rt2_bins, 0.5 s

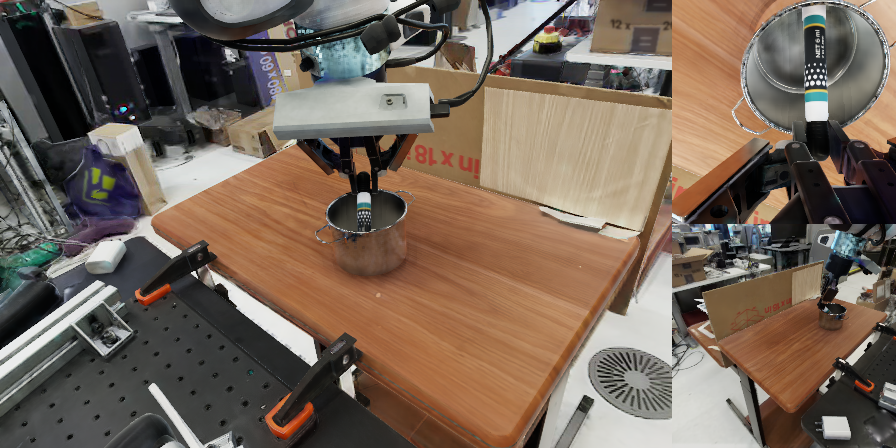R 523 2 84, 20 17 -97, -65 76 0, 21. Camera 174 -361 358, 53 65 -55, 72 -68 -12

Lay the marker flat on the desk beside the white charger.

0 134 133 167 128 127 128 255
